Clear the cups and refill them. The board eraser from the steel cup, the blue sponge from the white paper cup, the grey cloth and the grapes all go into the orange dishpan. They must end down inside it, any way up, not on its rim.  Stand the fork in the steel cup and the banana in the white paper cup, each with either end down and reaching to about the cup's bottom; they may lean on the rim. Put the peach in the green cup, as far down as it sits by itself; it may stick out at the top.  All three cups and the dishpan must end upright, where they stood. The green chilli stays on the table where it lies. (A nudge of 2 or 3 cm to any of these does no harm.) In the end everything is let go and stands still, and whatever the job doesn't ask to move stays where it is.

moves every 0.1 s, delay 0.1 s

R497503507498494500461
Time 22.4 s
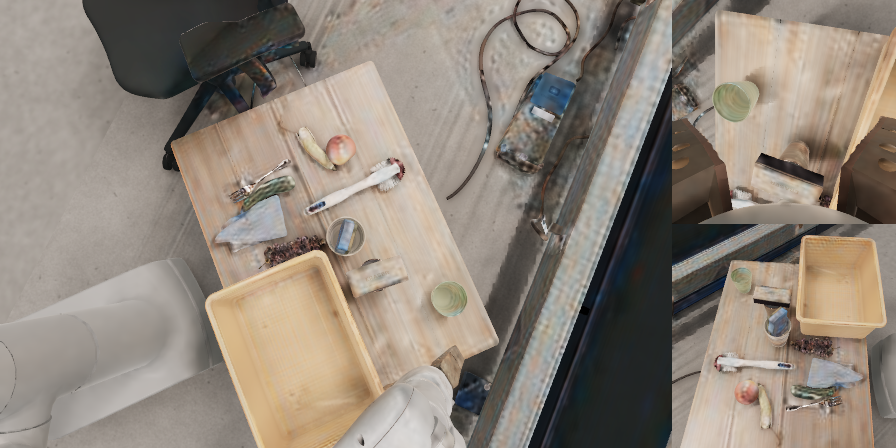C583 R543709204525596510417526450134e444625155

R494506514496488501461
R489511527494479502475
R487515536492473502493
R483519544491467503500
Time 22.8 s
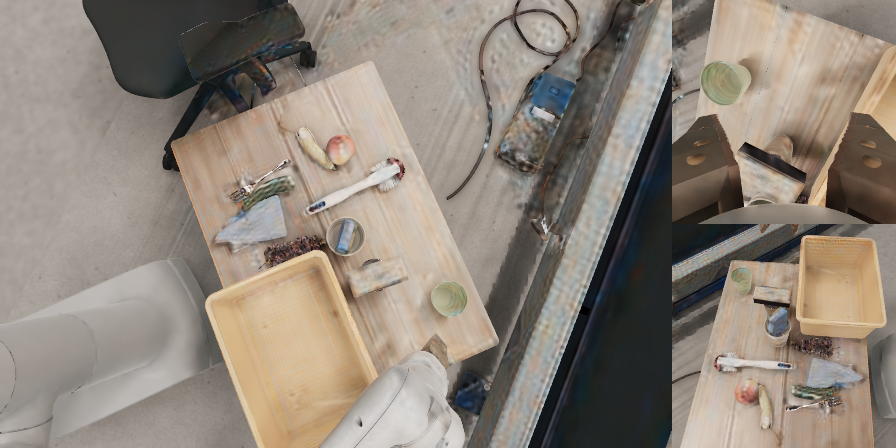C583 R540712210521597508430521431096e446626158

R481521548491463504500
R481522549492463505500
R481523549493463506500
R483522545495467505500
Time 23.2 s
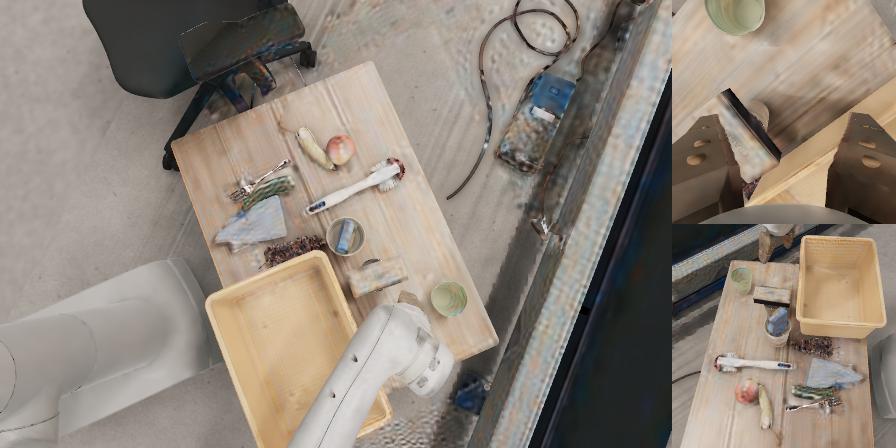C583 R534720228512599504475507403095e453628168

R484520541496470505500
R486518533496475504500e514503527
R489516530497479504500e512502526
R492513522498483503500
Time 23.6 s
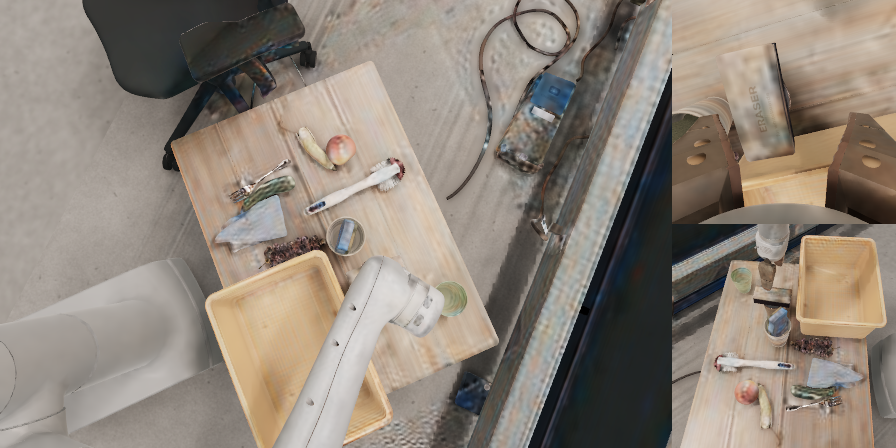C583 R528727243504600502516501401095e460631177

R493513518499488502500
R496509508499494501500
R498504503
hold
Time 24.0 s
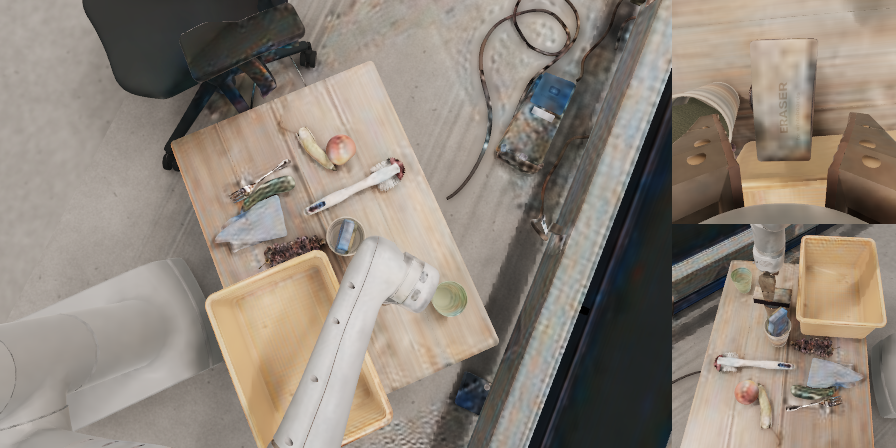C583 R526731249502600501530500405095e463633182

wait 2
R500513501
R500525500
R499529500
R499526500
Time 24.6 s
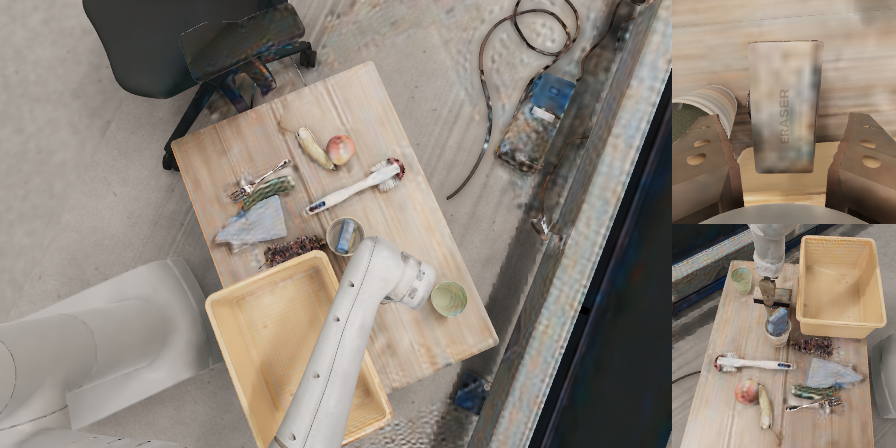C583 R526737249502600501530500405095e464635183

R500518500
R500513499
R500506500500500500460
R500503500500501500460
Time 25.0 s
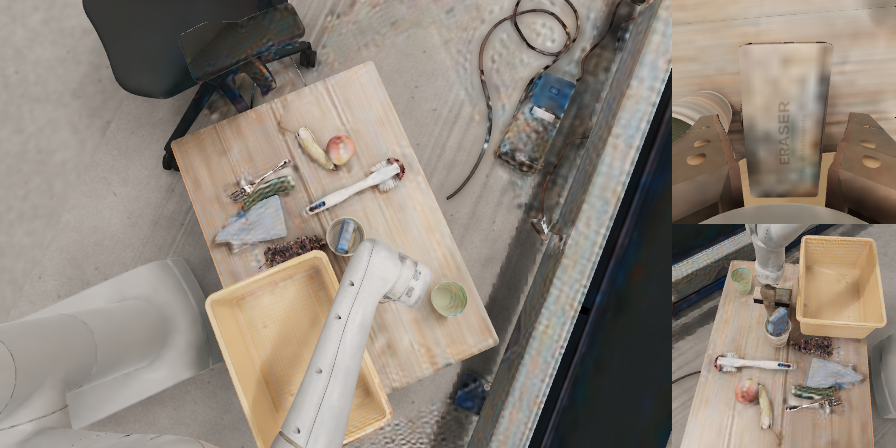C583 R526743249502600500530500405088e466638183

R500501500500501500460
R500500500500500500460
R500500500500500500460
R500500500500500500460
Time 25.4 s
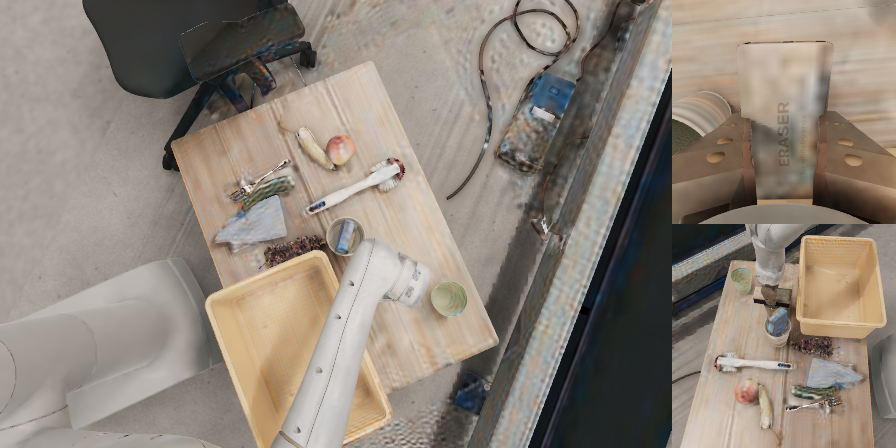C583 R526743249502600500530500405048e466638183

R500500500500500500460
R500500500500500500460
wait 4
R500490500
R500479499
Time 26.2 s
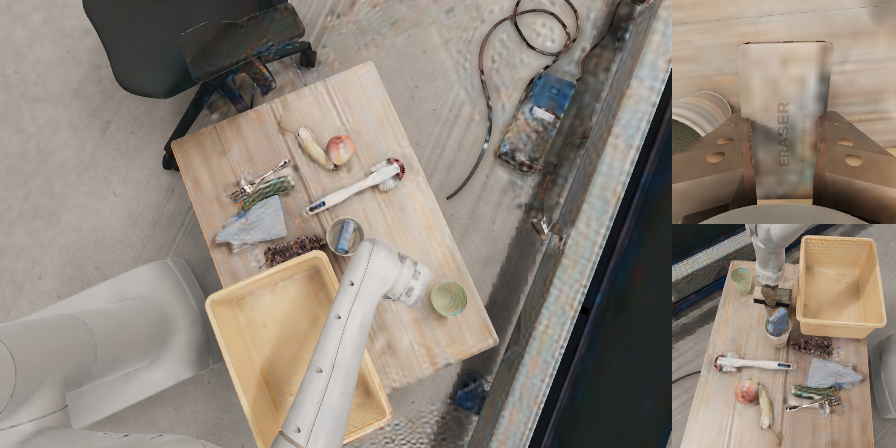C583 R526743249502600500530500405048e465637183

R498457495
R496441491
R490437474
R483441459
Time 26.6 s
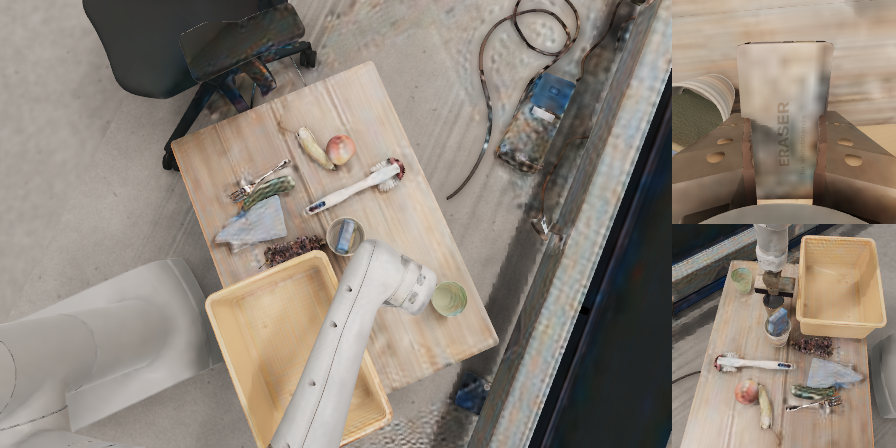C583 R523728246501600500531500405048e460630180

R475462442e453461459
R471480434e450465456
R470498428
R470508429
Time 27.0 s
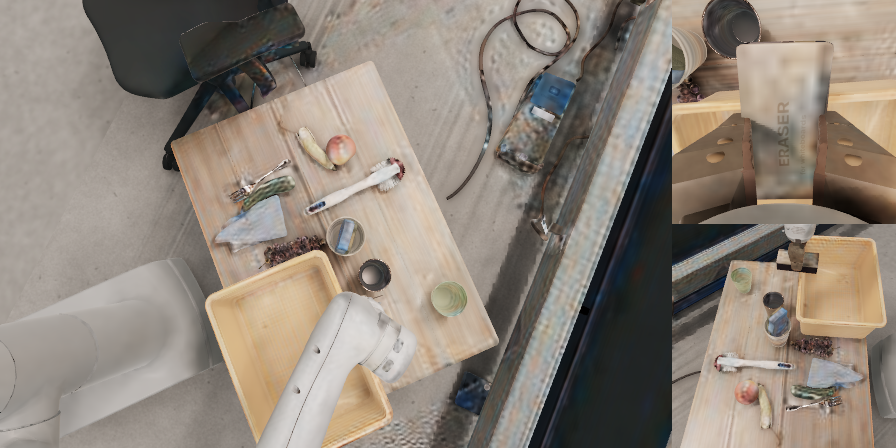C583 R512716225501600500531500405048e444618165

R469520432
R470527435
R473539442
R476548448
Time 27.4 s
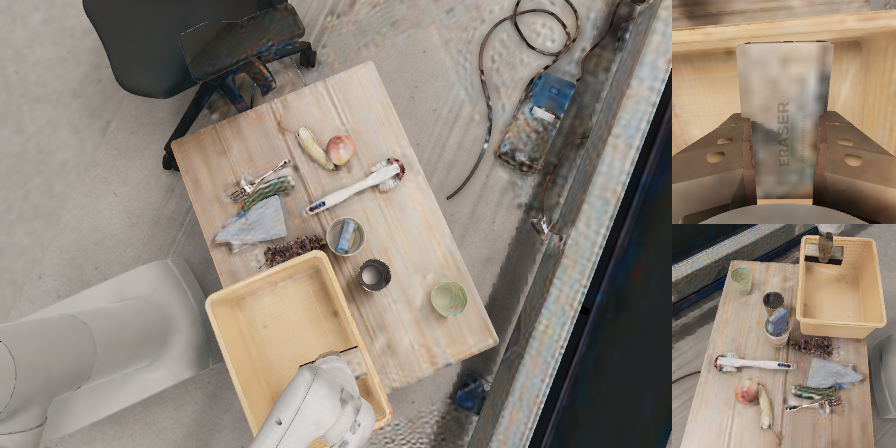C583 R500726200502600500531500405048e429615150

R479558460
R483564468
R488559481
R492553488
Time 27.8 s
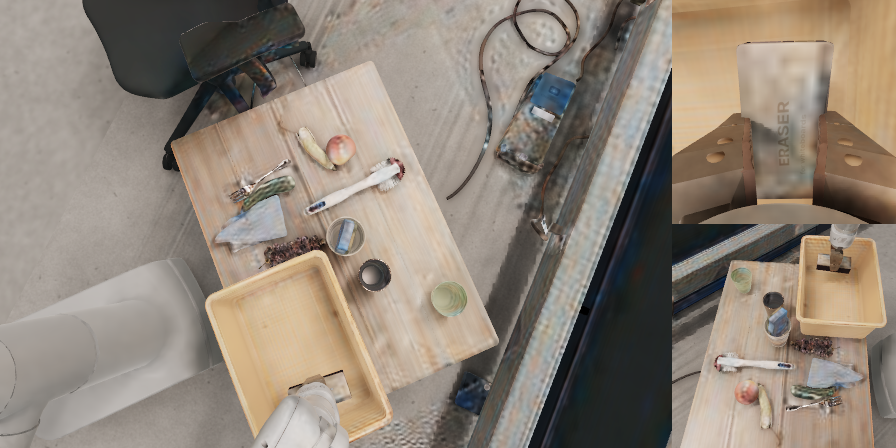C583 R493749185503600500530499405048e428622142

R495539495
R496530498
R499519501
R499514501
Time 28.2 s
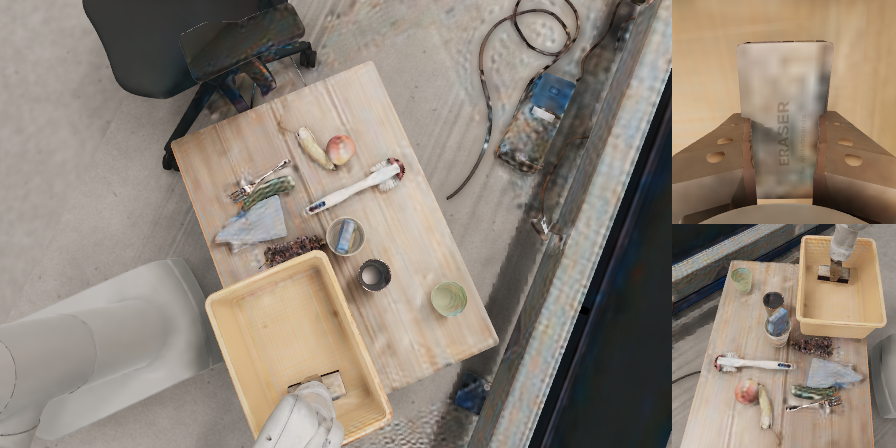C583 R492763183502600500530500405048e433629140

R500506501501500500540
R500502500501500500540
R500500500500500500533
R500500500500500500513
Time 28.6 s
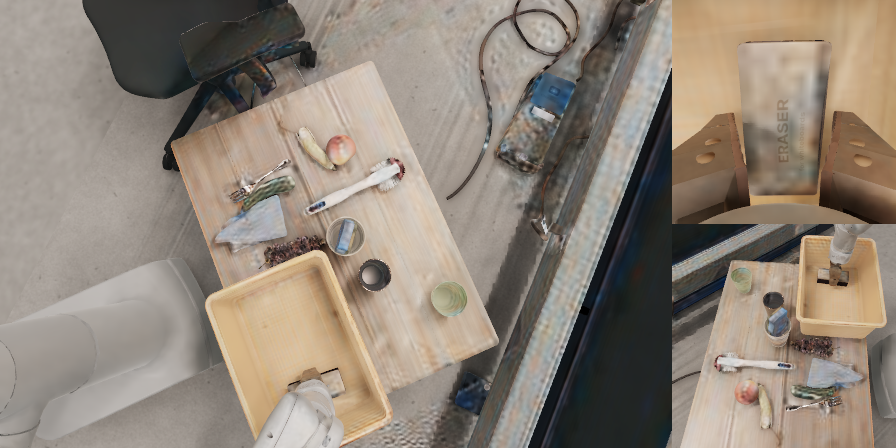C583 R492766183502600501530500405079e434631140

hold
hold
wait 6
R500485501
R501470502
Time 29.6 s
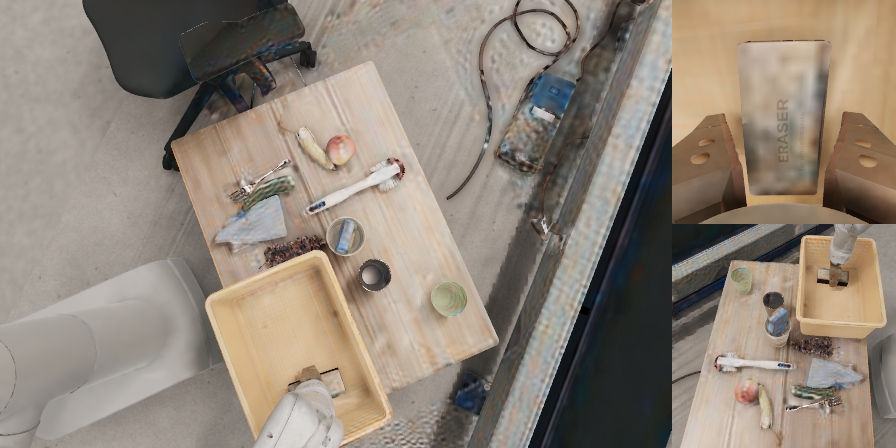C583 R491765183501600501530500405086e434630140

R505448511500497499500
R507436519500494499500
R511436535500489498476
R512442548500485498476
